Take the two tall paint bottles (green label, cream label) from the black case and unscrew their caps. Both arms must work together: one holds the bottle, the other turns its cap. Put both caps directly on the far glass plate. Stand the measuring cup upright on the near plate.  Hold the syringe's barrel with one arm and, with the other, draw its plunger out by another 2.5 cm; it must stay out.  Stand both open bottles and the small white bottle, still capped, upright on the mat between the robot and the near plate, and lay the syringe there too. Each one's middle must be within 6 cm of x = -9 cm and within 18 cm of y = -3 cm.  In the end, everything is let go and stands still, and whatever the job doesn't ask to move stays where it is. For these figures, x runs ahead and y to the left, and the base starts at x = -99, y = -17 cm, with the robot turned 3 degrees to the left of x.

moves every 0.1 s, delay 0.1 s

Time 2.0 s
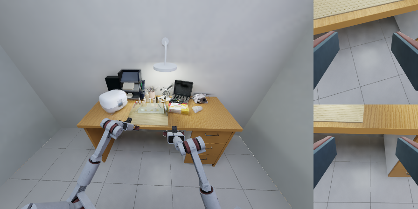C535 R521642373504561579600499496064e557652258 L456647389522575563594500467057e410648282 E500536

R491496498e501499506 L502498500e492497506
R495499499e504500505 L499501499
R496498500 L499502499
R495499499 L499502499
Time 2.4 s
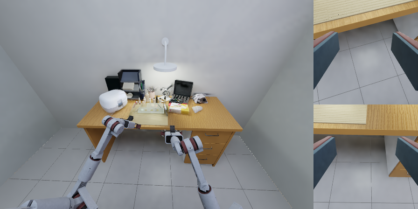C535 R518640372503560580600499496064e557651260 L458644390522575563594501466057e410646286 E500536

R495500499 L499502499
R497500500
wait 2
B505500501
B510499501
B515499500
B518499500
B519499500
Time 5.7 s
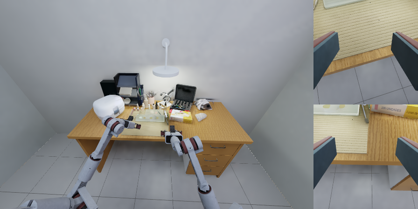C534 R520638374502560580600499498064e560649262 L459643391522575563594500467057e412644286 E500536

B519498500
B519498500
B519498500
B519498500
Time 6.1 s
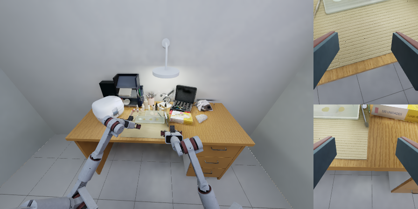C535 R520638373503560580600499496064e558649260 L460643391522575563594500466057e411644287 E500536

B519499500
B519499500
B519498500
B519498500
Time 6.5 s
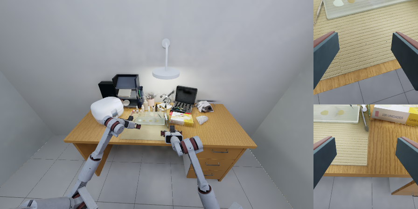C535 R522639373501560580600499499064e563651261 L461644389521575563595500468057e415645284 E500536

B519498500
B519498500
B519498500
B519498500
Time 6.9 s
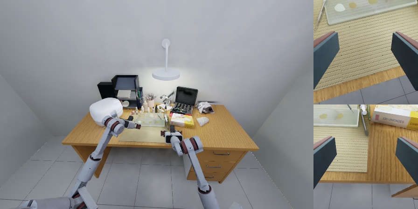C535 R521641374503560580600499497064e561652262 L461645391522575563594500467057e413647287 E500536

B519498500
B519498500
B520498500
B520498500
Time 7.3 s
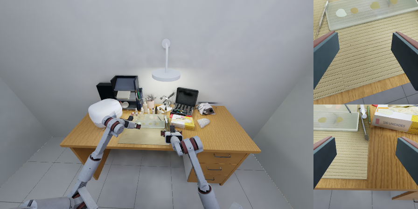C535 R521639373503560580600499496064e560650261 L461643391522575563594500466057e412645287 E500536

B520499500
B519499500
B519499500
B519498500
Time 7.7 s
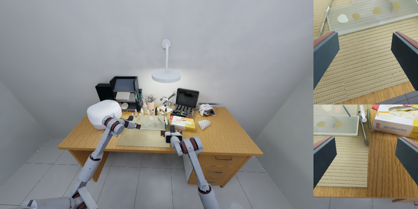C535 R522640373501560580600499499064e563652261 L461645389521575563595500468057e415646284 E500536

B519498500
B519498500
B519498500
B519498500
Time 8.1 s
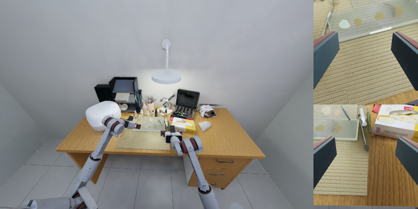C535 R522640374502560580600499498064e562651262 L462644391522575563594500467057e414646286 E500536

B519498500
B519498500
B519498500
B519498500
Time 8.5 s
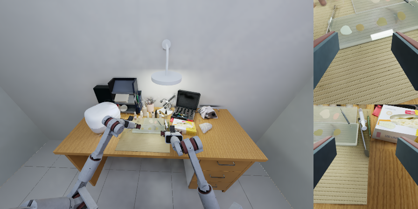C535 R523639374503560580600499497064e562651262 L463644391522575563594500467057e414646287 E500536

B519498500
B520498500
B520498500
B520498500
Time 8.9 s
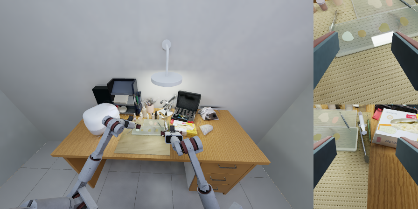C534 R521637375502560580600499498064e561649263 L461642392521575563595500468057e414644287 E500536

B519498500
B519498500
B519499500
B519499500
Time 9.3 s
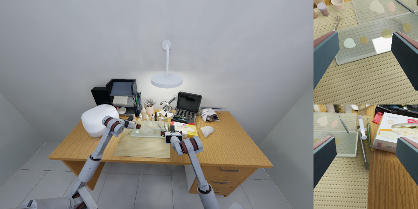C535 R523644373503560580600499497064e562655261 L463648391522575563594500466057e415650287 E500536

B519499500
B519498500
B519498500
B519498500
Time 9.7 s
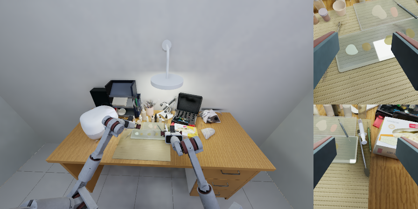C534 R520639372503560580600499497064e559651260 L460644390522575563594500467057e412645285 E500536

B519498500
B519498500
B519498500
B519498500
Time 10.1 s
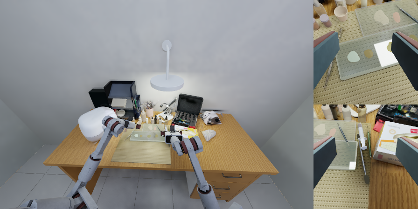C535 R520640374502560580600499498064e560651261 L460645390522575563594500467057e412646286 E500536

B520498500
B520498500
B520498500
B519498500
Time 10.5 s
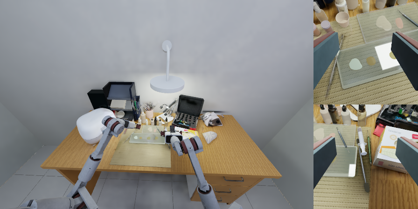C535 R521640373502560580600499498064e561652261 L461645390521575563595500467057e414646285 E500536

B519498500
B519498500
B519498500
B519498500
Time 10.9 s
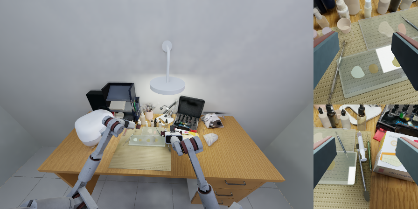C535 R521640374502560580600499498064e562651262 L461644390521575563595500468057e414646286 E500536

B519499500
B514499500
B509499500
hold
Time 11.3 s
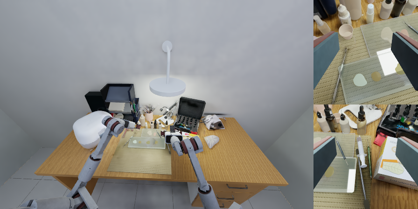C535 R522640374501560580600499499064e563652262 L462645390521575563595500468057e416646285 E500536

hold
hold
hold
R503504505501499499500e506502502
R513516519502498498500e524506505
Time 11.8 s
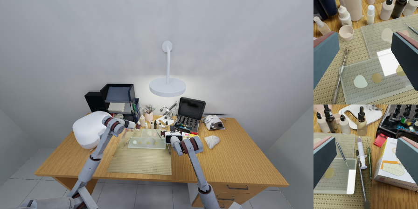C535 R522640374501560580600500499064e566652262 L462645390521575563595500468057e416646285 E500536

R529531535503497498500e546510510
R546540545504496498500e564511511
R561543548504497498500e574507509
R573539547504499499500e577502507
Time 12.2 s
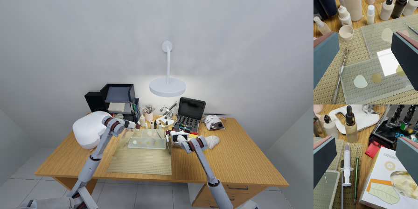C535 R534653389496555583600498506064e584655265 L462645390521575563595500468057e416646285 E500536

R576529540504500500500e572497504
R567518530503501501500e557495501
R545509518502501501500e536495499
R520504506e514498499
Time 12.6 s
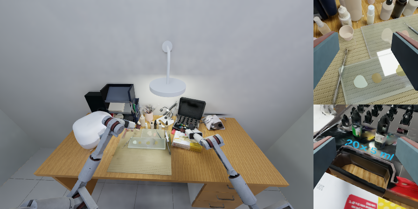C535 R562664405496551586600499506064e610654267 L462645390521575563595500468057e416646285 E500536

R503501500
hold
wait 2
L501502503499500501500e501498503
L506507511497501502500e504493511
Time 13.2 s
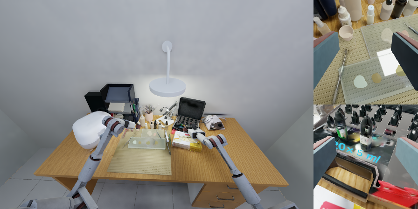C535 R565664406496550586600499505064e613654267 L462645390521575563595501468057e416646286 E500536

L510513522495502503500e508486520
L513517529493502504500e511480528
L514519531491502505500e513474533
L514517530490502504500e514471533
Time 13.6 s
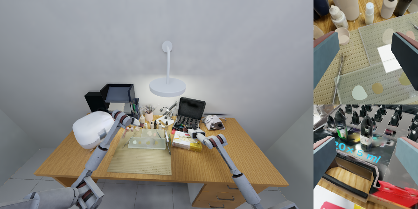C535 R565664406496550586600499505064e613654267 L466653399518582554594502466057e419640294 E500536

L512515527490501503500e514470531
L511512521492501502500e512473526
L508508515493501502500e509478519
L504505508495501501500e506485512
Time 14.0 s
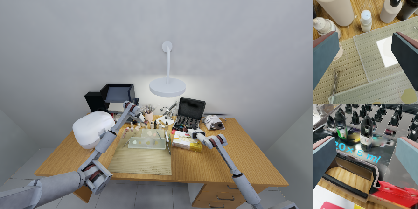C535 R565664406496550586600499505064e613654267 L471660409516589542593501463057e424629305 E500536

L502500503e502495504
hold
hold
hold
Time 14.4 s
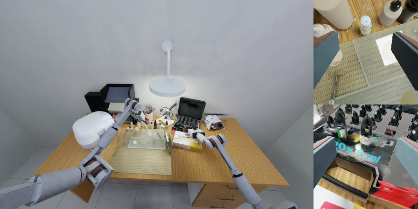C535 R565664406496550586600499505064e613654268 L472659411516590540593500463057e425625309 E500536

hold
R500503503500500500495 L501502503501500501495
R500506505500500500495 L502504505500500501495
R501506504500500500490 L502504505500500500490e488494508
R501505504500500500490 L502503505500500500490e484494509
R500505504500500500490 L500503505500500501490
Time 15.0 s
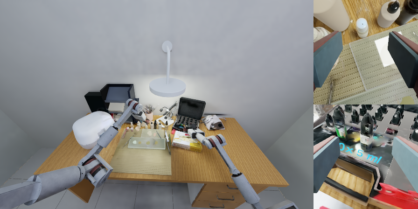C535 R565666408496550586600499505055e613654268 L473662412516591539593500463047e423624310 E500536

R500505504500500500490 L501503504500500500491
R500504503500500500490 L502503503500500500493
R500503503500501500490 L501502503500500500493e488495506
R500503503500500500493 L501503502500500500495e485494507
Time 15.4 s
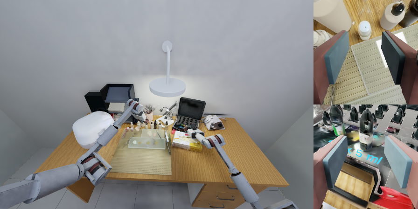C535 R565668409496550586600499505040e613654268 L474663414516591539593500462035e422623311 E500536

R499503503 L499503503
R500503504 L500504503
R500503504 L501503503
R500501502 L500501501e492496504
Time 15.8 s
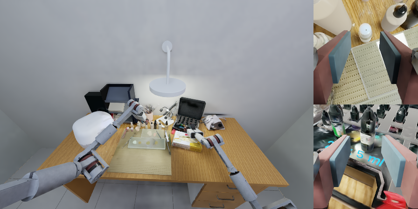C535 R565669411496550586600500505035e613654269 L474664415515591540593501463032e418621313 E500536

R500501502 L500502501e489496504
R500502503 L500504502
R500503504 L500504502
R500502504 L501504502
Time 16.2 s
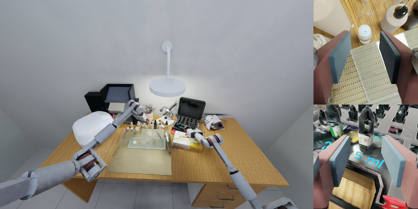C535 R565670412496550586600499505035e612653270 L474666416515591540593501463032e416620314 E500536

R500502504 L501503501
R500501502 L500502500e492497503
Le492497503
L498500501
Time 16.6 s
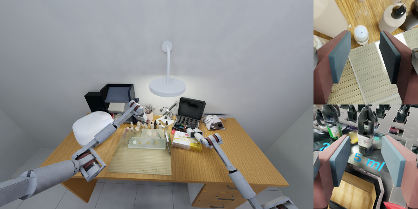C535 R565671413496550586600499505035e612653271 L475667416516591539593500463032e415619315 E500536

hold
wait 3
R500502504 L501504504
R499503507 L501509507
R499503507500501500495 L501510506500500500495
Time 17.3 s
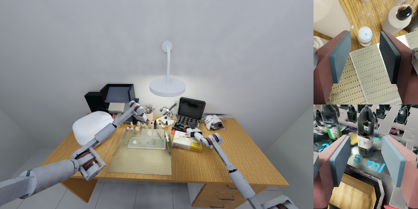C535 R565671414496550587600499505035e612653271 L475668417515591540593500463032e415619315 E500536

R499503506500501500495 L501509505500500500495
R499502503500500500490 L501505502500500500490
R500500500500500500490 L501501500500500500490e496497502
R501500500500500500490 L501500500500500500490e495497502
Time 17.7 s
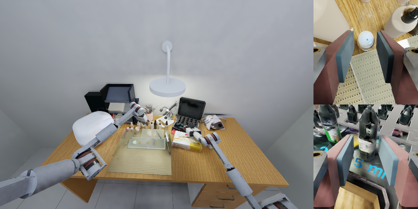C535 R564672416496550587600499505025e611653273 L475671419516591540593500463023e416618316 E500536

R500500500500500500490 L499500501500500500490
R500500500500500500490 L500500500500500500491
R500500500500500500491 L500500500500500500492
R500500500500500500495 L500500500500500500495
